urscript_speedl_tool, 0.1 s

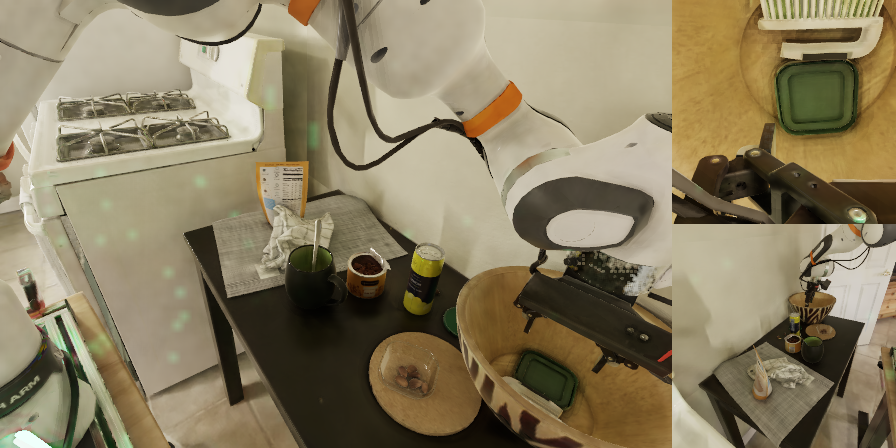R 354 412 331, 12 99 10, -70 1 72, 89. Camera 519, 3 53 85, 100 -5 0

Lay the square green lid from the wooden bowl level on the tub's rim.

speedl(in_tool([0.003, -0.008, 0.049, 0.00, 0.00, 0.00]), a=5)
rq_move(1)
